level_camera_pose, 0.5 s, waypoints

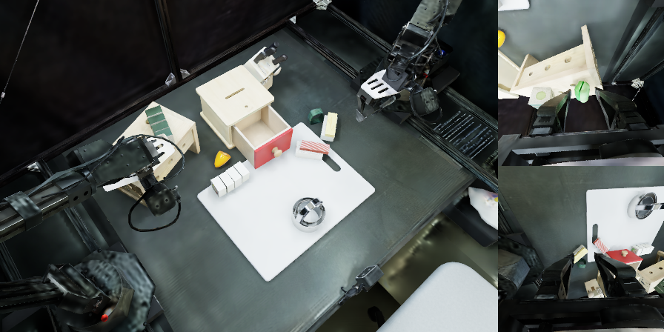R 282 688 550, -17 98 -13, -79 -21 -57, 38. L -251 687 418, -33 85 41, -79 -1 -61, 47. Camera 833, 0 86 51, 100 0 0
R571672388483598487421479443038 L437672355467585541421499439047

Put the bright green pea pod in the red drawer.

R571672388484598487421479443040 L437672354467585542421500439016
